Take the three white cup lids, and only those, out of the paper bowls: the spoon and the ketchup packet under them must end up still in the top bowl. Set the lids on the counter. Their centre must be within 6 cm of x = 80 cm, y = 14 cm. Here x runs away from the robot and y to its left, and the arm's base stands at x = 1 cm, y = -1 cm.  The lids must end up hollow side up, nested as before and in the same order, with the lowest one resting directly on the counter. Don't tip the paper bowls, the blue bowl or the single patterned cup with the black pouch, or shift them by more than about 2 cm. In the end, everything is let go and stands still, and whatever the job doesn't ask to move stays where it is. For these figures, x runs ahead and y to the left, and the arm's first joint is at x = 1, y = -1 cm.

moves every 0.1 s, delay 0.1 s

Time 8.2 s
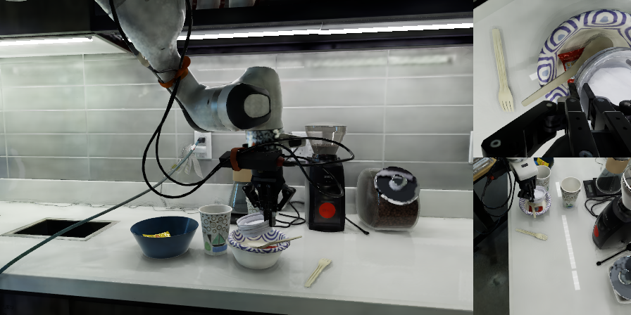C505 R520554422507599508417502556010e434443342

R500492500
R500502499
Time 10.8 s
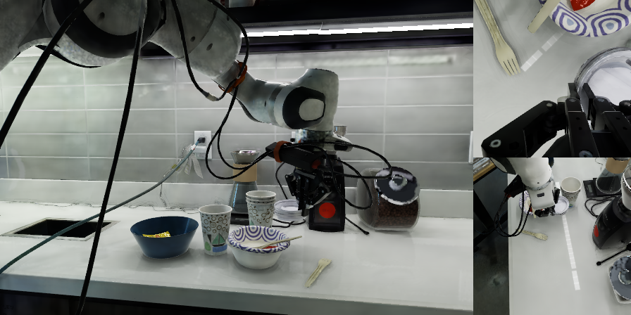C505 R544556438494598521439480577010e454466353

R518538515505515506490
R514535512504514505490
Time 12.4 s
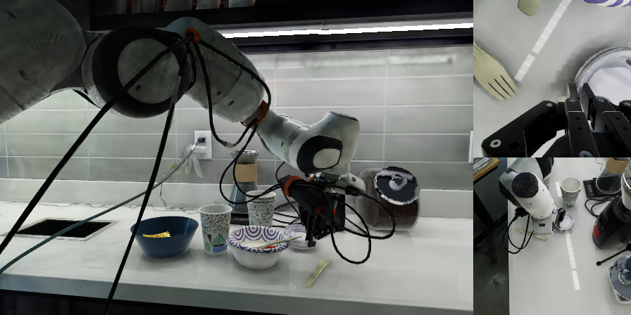C505 R549576441488595529457468584010e462481355

R503502504500504499490
R502502503500503499490
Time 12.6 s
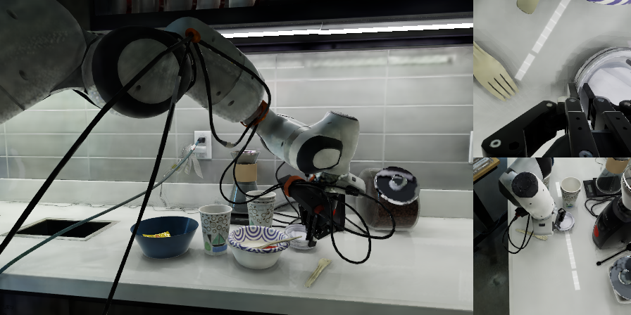C505 R549576442489595530457468585010e462481355

R501502503
R500502502
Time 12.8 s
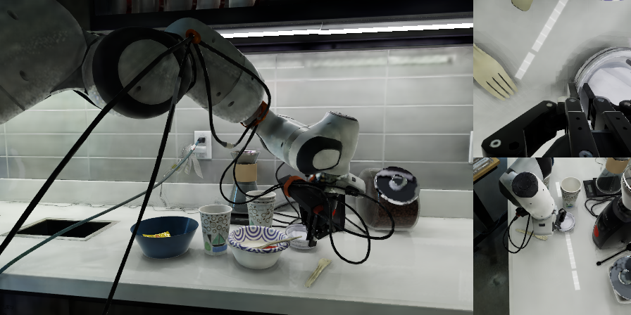C505 R550577442490595530459468585010e462481356

hold
hold
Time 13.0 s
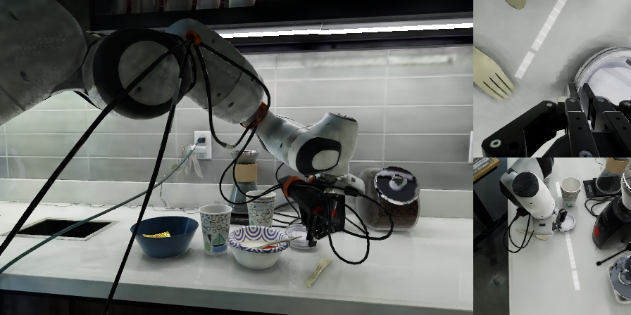C505 R550577443490595531459468586010e462482356

R500501498
R500501498
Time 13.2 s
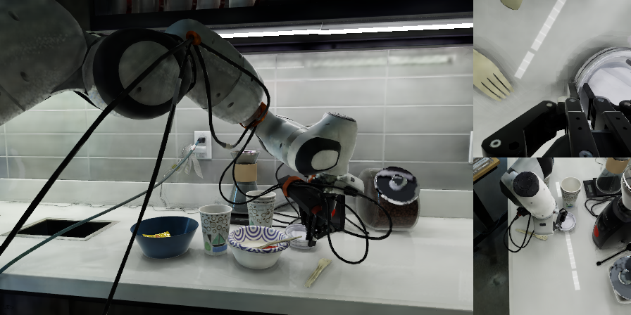C505 R550577443490595531459468586010e462482356

R500501498
R500501498
R500501498
R500501498
R500501498
R500501498
R500501498
R500501498
R500501498
R500501498
R500501498
R500500498499500500520
R500500498499500500520
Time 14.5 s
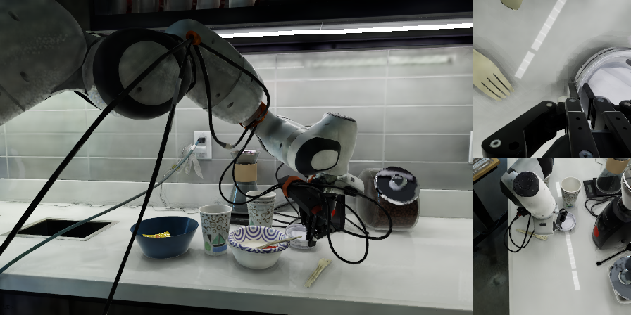C505 R550577443490595530459468586010e462482356

R500499497499500500519
R499497499500500500511
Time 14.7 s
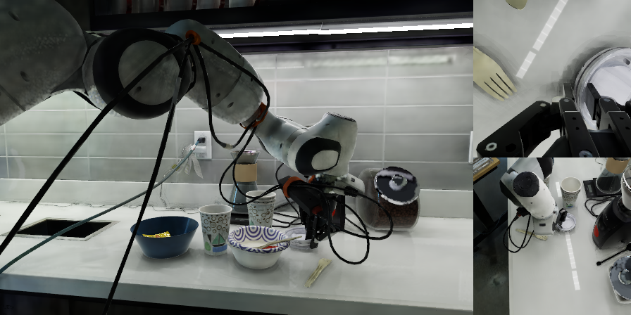C505 R550577442491595530459469586024e462482356

R499489500
R499482500
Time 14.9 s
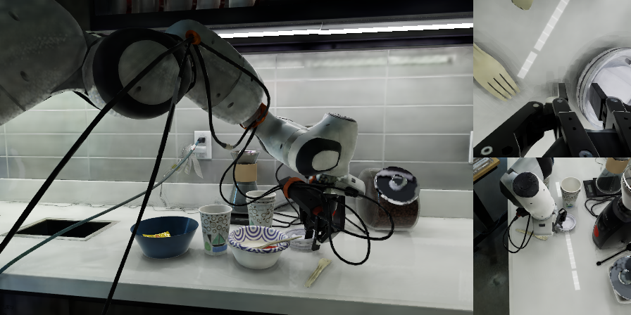C505 R550577442491595529459469586030e462482356

R499466498501499500510
R500450495501499500510
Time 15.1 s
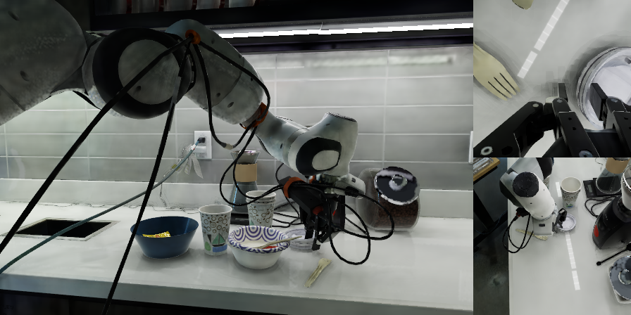C505 R551577442491595530459469586031e462481356

R499437492500499501527
R497430490500499502520
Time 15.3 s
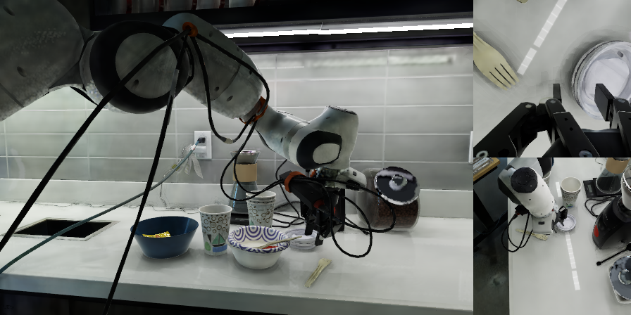C505 R551571442492595530459470586041e461479355

R496446491500500502518
R496466494500500502508
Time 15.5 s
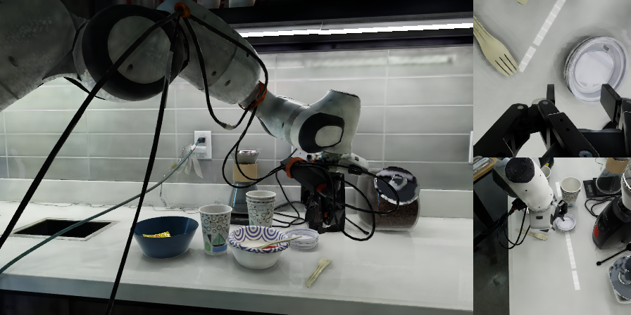C505 R552562440492595530458470586056e460476354

R495484497
R494495498
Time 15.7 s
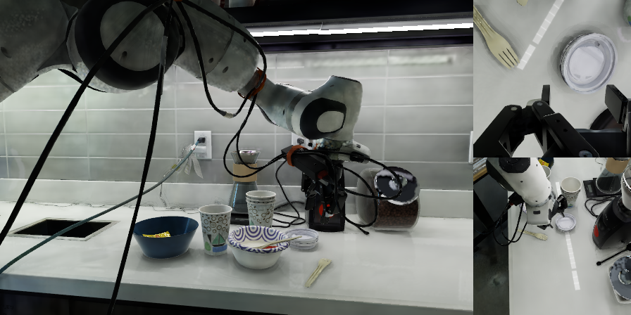C505 R552557440492595530458469586060e459473353

R495497499
R495496499
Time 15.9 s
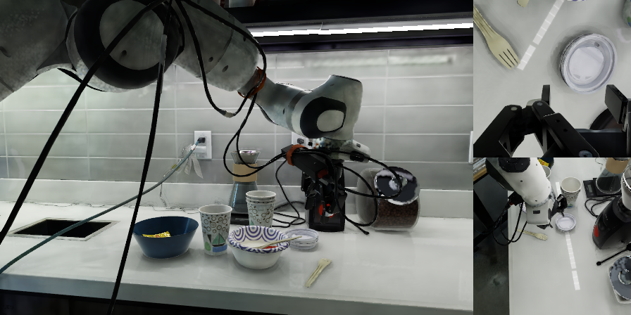C505 R552557439492595530458470586060e459473353

R496496500
R497495500
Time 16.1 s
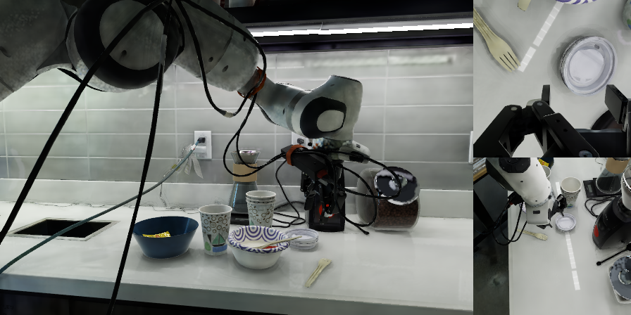C505 R551557439491595529458470586060e459473353

R498495501
R499495501
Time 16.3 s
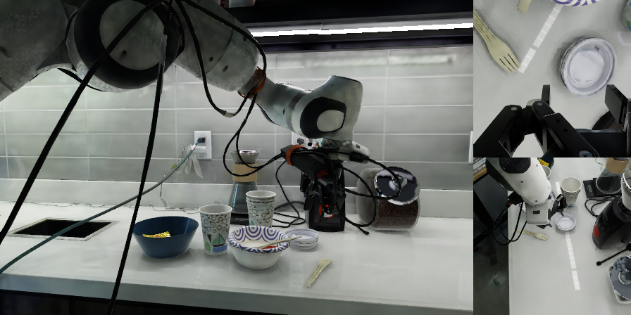C505 R551557439491595529459469586060e459473353

R500495501
R500497501
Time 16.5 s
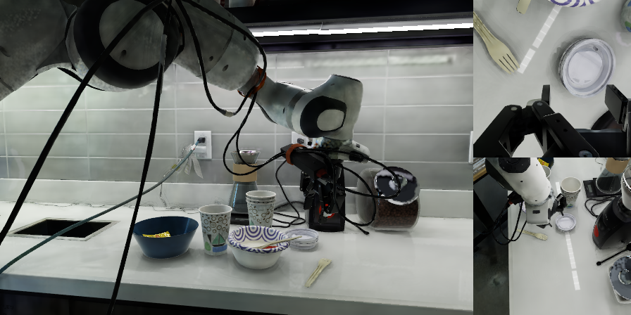C505 R551557439490595530459469586060e459473353

hold
hold
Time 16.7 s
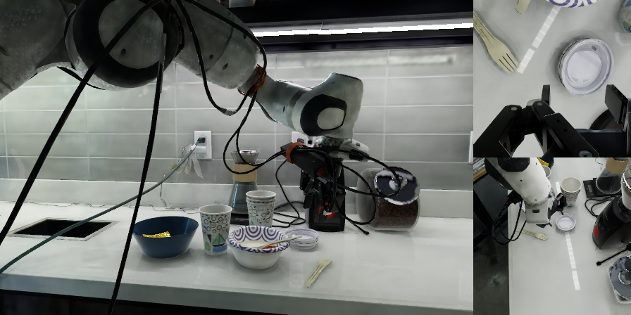C505 R551556439490595530459469586060e459473353

hold
hold
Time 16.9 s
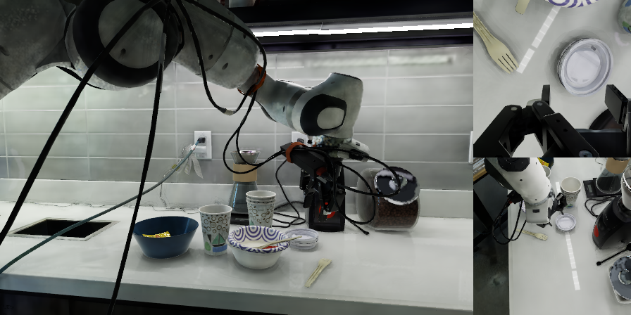C505 R551556439490595530459469586060e459473353

hold
hold
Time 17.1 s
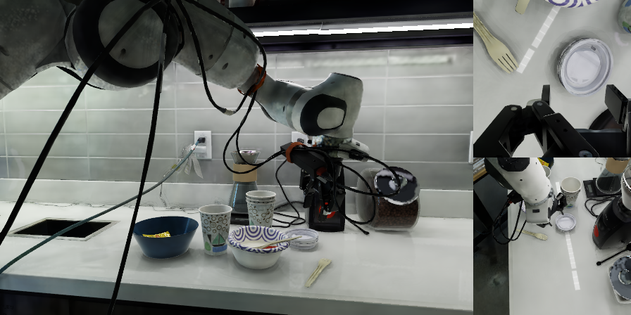C505 R551556439490595530459469586060e459473353

hold
hold
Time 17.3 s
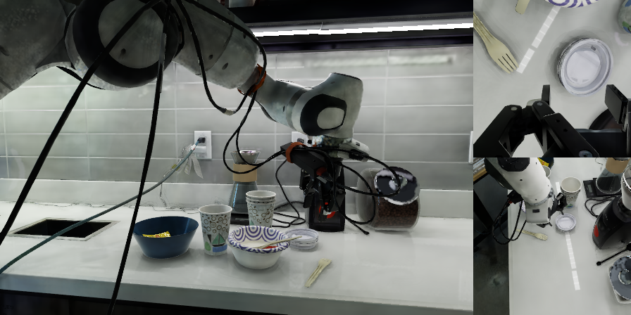C505 R551556439490595530459469586060e459473353

hold
hold
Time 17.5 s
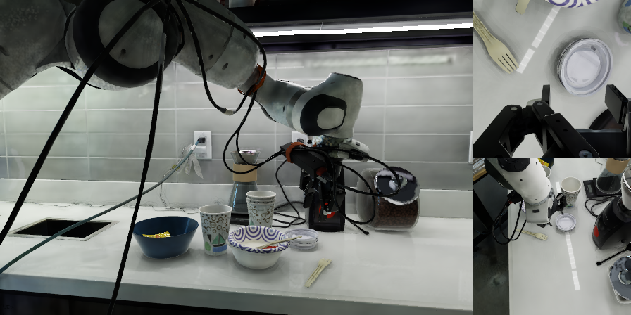C505 R551556439490595530459469586060e459473353

hold
hold
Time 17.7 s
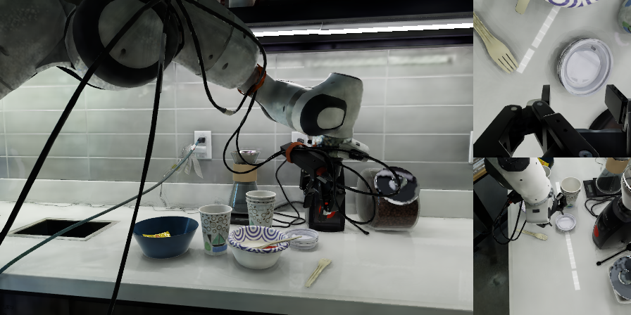C505 R551556439490595530459469586060e459473353

hold
hold
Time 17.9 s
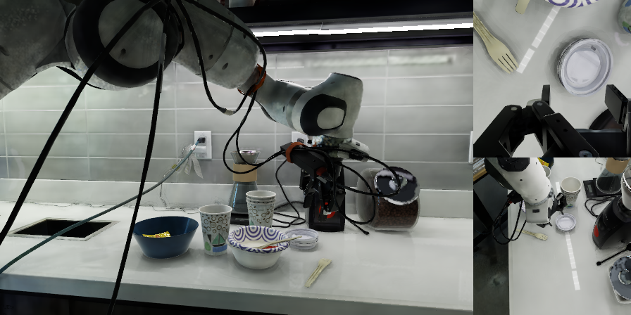C505 R551556439490595530459469586060e459473353

done
